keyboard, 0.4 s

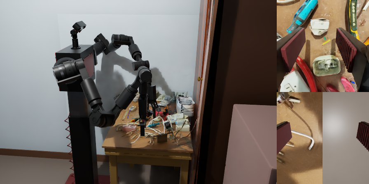R 29 734 1343, 1 100 0, -11 0 -99, 86. L 88 783 1659, 9 99 -13, -76 15 63, 46. Camera 847, 0 34 94, 100 0 0

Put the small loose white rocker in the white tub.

L> d12 f11 w2 q5 z2
